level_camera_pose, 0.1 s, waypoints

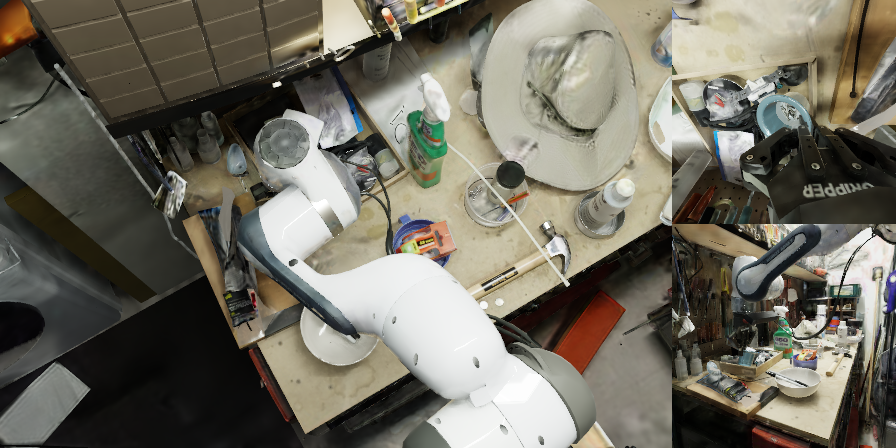R -84 1185 440, -4 98 18, -91 4 -42, 8. Camera 1273, 0 95 30, 100 0 0
R479796360496598518409504458008

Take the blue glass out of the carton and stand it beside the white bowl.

R482781344501598520414511451000
